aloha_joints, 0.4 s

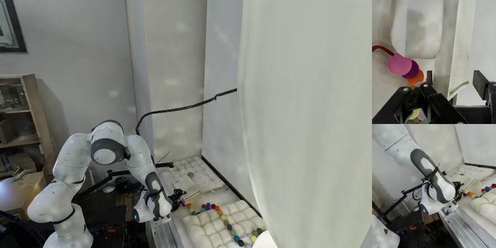R joints -13 31 17 -140 151 120 -95, 571 164 79, 81 51 -29, 24 16 96, 56. Camera 392 -695 896, 21 92 -34, 98 -22 0
[-0.219, 0.535, 0.302, -2.441, 2.643, 2.102, -1.656, 0.64]

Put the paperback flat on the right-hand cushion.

[-0.211, 0.584, 0.308, -2.376, 2.650, 2.141, -1.649, 0.64]
